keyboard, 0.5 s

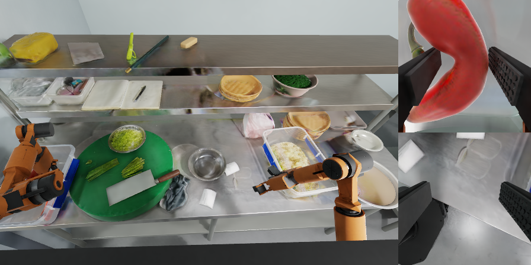R 260 675 337, -19 92 33, 87 0 49, 72. L -675 838 443, -17 98 -2, -13 0 99, 53. Base. Camera 853, 2 75 66, 100 -2 0

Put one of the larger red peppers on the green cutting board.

L> r1 w1 x10
